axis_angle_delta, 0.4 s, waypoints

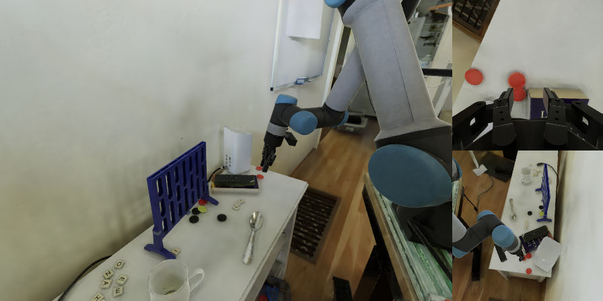R 459 -284 75, 19 6 -98, -35 94 -1, 40. Camera 323 548 525, 32 -85 -42, -93 -36 1

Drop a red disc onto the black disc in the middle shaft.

position: -0.6 -0.5 -1.2; rotation: 0.24 0.78 0.59 0.9
